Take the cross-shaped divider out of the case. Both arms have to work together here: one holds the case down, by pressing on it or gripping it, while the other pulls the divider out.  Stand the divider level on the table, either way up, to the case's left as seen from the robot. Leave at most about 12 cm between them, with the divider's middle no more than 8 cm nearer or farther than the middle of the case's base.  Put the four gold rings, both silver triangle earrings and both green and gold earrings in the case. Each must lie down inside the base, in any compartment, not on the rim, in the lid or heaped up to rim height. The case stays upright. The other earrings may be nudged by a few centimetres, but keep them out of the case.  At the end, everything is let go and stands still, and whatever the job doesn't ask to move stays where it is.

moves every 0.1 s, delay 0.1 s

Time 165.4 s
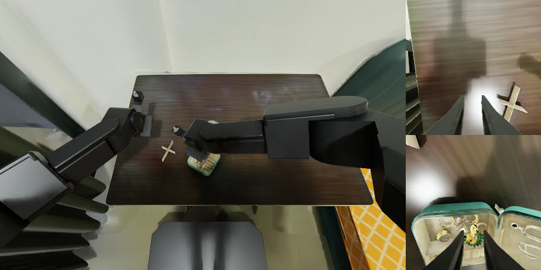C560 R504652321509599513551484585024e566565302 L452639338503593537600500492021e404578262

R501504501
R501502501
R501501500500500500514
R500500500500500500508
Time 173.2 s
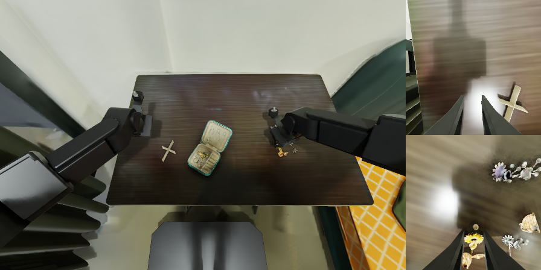C560 R577658332500600500593500538024e615561283 L452639338503593537600500492021e404578262

R500492499
R499483500
R498475502
R500465506
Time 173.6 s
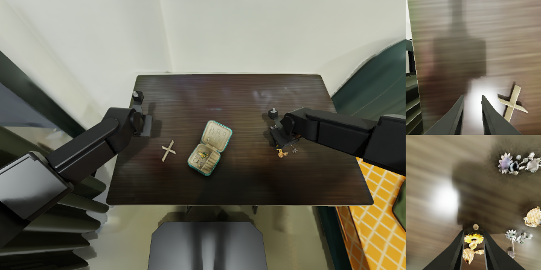C560 R577656328502600497592500538024e616560283 L452639338503593537600500492021e404578262

R500457511503500501500
R497467513504499502500
R495481510504499503500e506495497
R496490508
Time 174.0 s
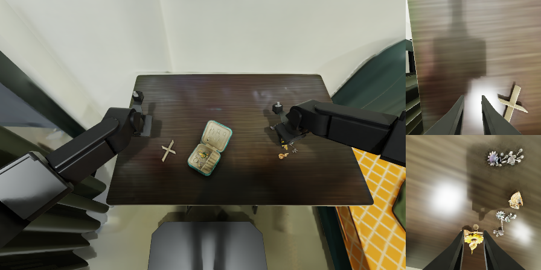C560 R577647329502600498592499539024e620556282 L452639338503593537600500492021e404578262

R498491508
R499495503
R500495503
R500495503
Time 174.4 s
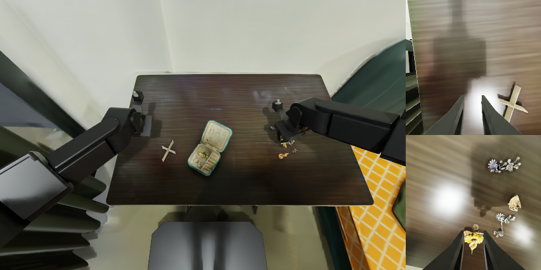C560 R576646331500600499592500539024e620556282 L452639338503593537600500492021e404578262

R501497502
R501498501
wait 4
R492499496499498500500
R483498492499496500500
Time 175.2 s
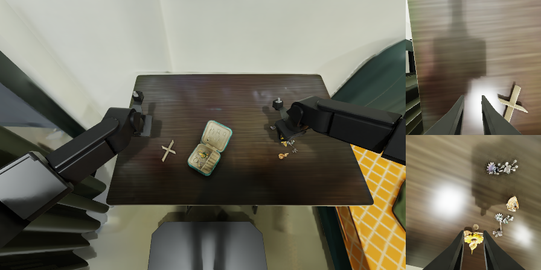C560 R576645331501600500592499539024e620556282 L452639338503593537600500492021e404578262

R470497488499493502500
R461497484498490503500
R461499483498490502500
R457500482498490502500
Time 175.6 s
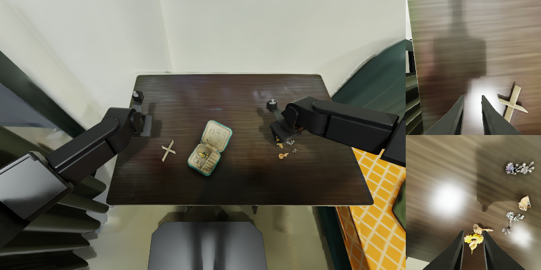C560 R568643327500600499589501546024e619557283 L452639338503593537600500492021e404578262

R458499482498489503500
R457499481497489503500
R470500486498493502500
R469499487499492502500e487510504
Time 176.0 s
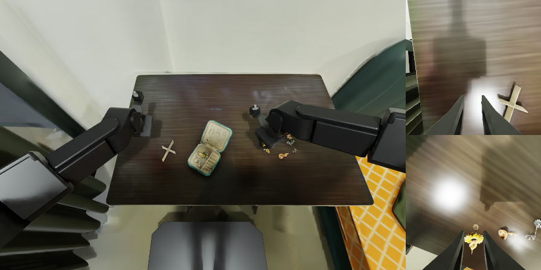C560 R556642322497600497584504555024e615559285 L452639338503593537600500492021e404578262

R467499484498491501500
R457498481497490503500
R465496489499492503500
R469497489499493502500
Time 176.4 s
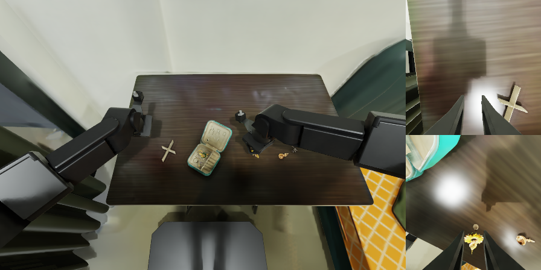C560 R543641317495600494577508564024e609563287 L452639338503593537600500492021e404578262

R468498487499492501500
R460496484499489502500
R466496488499491502500
R469495494499492502500
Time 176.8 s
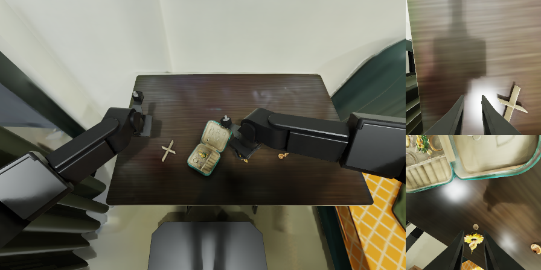C560 R532641311494599492570510570024e603565290 L452639338503593537600500492021e404578262

R467495498499491501500e475495519
R460494498499489502500e468494522
R468492502500492502500
R474493510500494501500
